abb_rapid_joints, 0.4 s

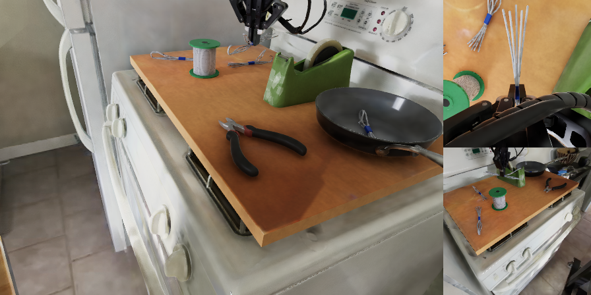R joints 11 21 -3 -86 3 113 -9, 683 113 167, 8 6 -100, 28 -96 -3, 8. Camera 175 -368 336, 55 62 -56, 77 -64 5
MoveAbsJ [10.5,21.1,-2.5,-86.3,3.2,112.5,-9.4], vmax, fine, tool0;
g_MoveTo 8.3;

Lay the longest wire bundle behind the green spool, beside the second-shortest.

MoveAbsJ [11.9,41.1,-5.2,-59.2,1.8,104.3,11.4], vmax, fine, tool0;
g_MoveTo 0.3;
